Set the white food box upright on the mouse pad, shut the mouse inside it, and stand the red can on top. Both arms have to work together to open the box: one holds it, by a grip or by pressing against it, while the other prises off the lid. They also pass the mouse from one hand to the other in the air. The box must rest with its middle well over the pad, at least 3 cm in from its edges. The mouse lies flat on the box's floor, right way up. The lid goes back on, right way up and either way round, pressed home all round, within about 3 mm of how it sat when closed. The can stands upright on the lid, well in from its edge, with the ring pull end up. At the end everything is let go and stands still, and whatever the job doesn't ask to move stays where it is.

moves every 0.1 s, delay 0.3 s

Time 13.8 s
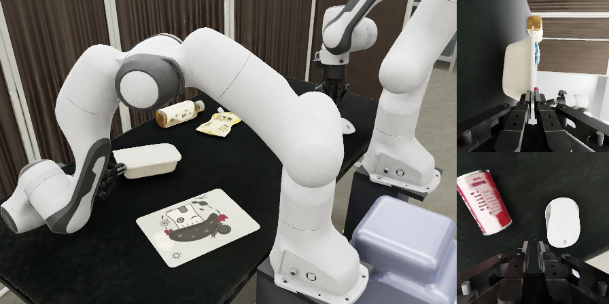C531 R588674600502598481597502523013e636528546 L425675520559512580505401511004e465579456

R522507521503490498536 L555489436501486503496
R523507521503490498527 L558493434501485503496
R521507520503491498530 L558495435501484503496
R520507518503491498521 L557497436500484504496
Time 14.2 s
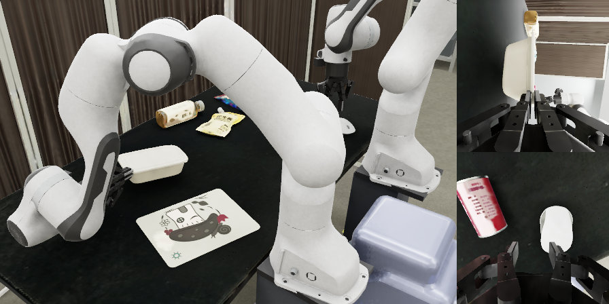C531 R591674604501599483595505530048e636528546 L434671505552511585503401511004e470567450

R516506514502493497513 L556498437500484504496
R513505510502495497500 L554498437500484504496
R510504507501497497500 L553498437500484504496
R509504505501498497500 L552498437499485504496
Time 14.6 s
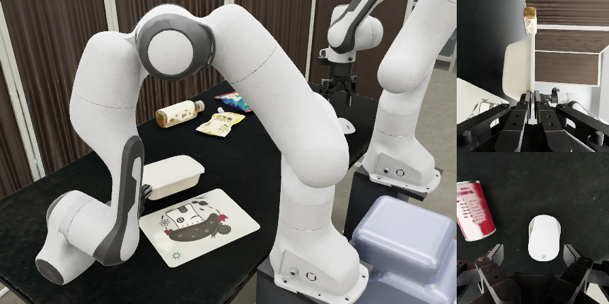C531 R595675608501599485593505537081e635528548 L448670486542508590501400509004e475559442

R508504505501498497500 L545502445498486505496
R508504504501498497500 L538505452496488505496
R508503504501498497500 L525513470493492506496
R506503504 L514521484489495506496
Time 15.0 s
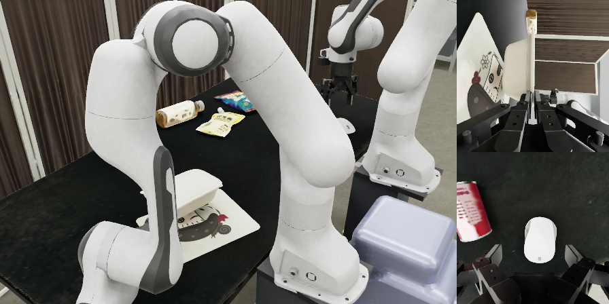C531 R596675610502599486592504540084e634528549 L466670464527508596499400508004e480555432

R503502503 L506523496487498506496
R501501501 L502523501485500506496
L499519503485500506496
R498500499 L499521504484500506496
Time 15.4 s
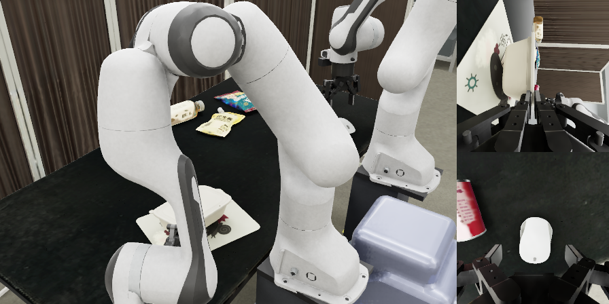C531 R598676611504599486591502541084e633528549 L474674453518513597500401514004e483553426

R497500499 L499519504487499505514
R498500499 L500517505489499504500
R498500500e506501501 L500513504492498503513
Re506501501 L499507504495498502500
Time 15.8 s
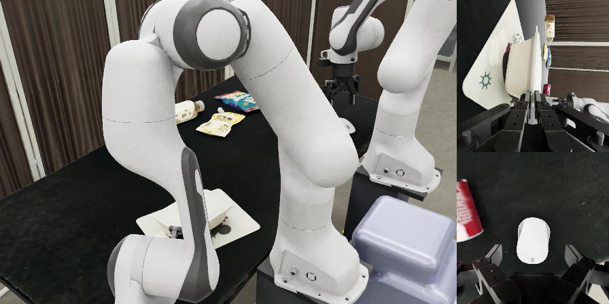C531 R598676611505599487591501542084e633528550 L474677452518523596504403523005e484551427

L497503502496498503505
R499499499 L497502501496498503505
R499498499 L497502501496498503500
L497502501496498503500
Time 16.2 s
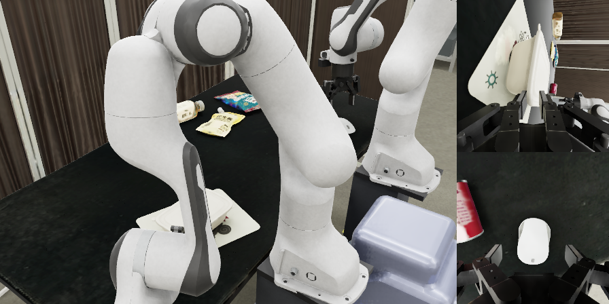C531 R598676611505599487591501542084e633528550 L475680453519527594504404527019e485550429

R500498499 L497503501496497502500
R499498499 L497503501496497502500
R499498499 L497502501497498502500
R499499498 L498501501498499502500
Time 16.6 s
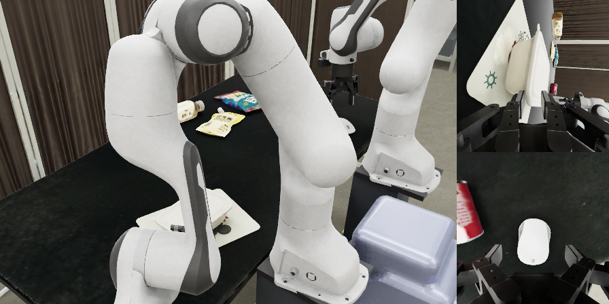C531 R598676611505599487591501541084e633528551 L475679453519528594505404527024e485550429

R500499498
R500500498
R501500497
R501500497
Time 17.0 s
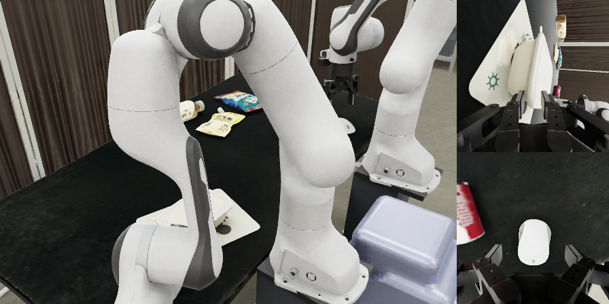C531 R598676611504599487591501541084e634528550 L474680453517531594505405530024e486549431

R501500497
R501500497
R500500498
hold
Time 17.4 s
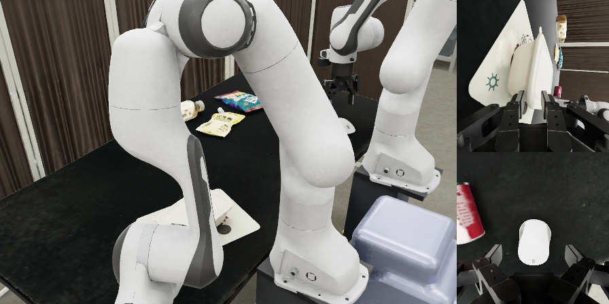C531 R598676611504599487591501541084e634528550 L474680453517531594506405531024e487548431

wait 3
R501511499500502500500
R502521498500503500500
R503534498500505500500
R503544500501506500500
R506544503502503498500
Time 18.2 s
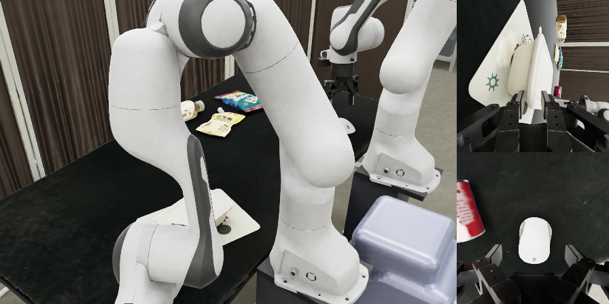C531 R598676610504599486591502541084e633528551 L474680453517531594506405531024e487548431

R512541507503501495500
R516531511504498493500
R516523513505497493500
R513515514505497494500
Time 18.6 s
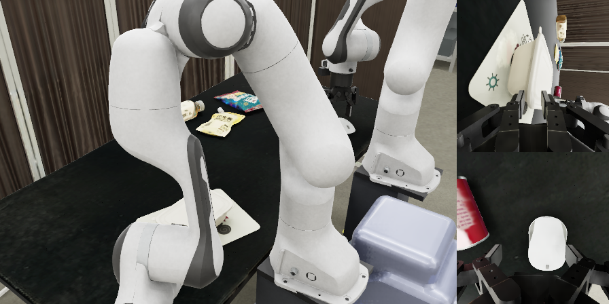C531 R595685606497598483594508533084e622528558 L474680453517531594506405531024e487548431

R509510514504497496500
R508506513504497497500
R507505513504498498500
R507504512504498498483
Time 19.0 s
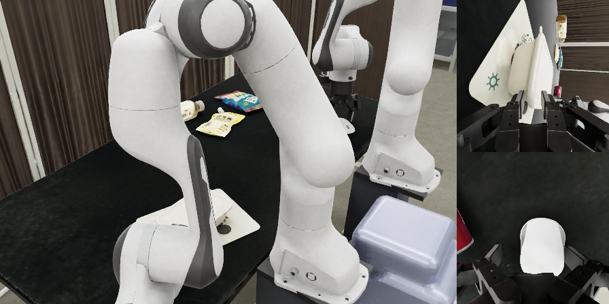C531 R597691606501599483594505533084e608530562 L475680453517531594506405531024e486548431

R507504511504498498483
R506504509503498498486
R505503506
R503502504
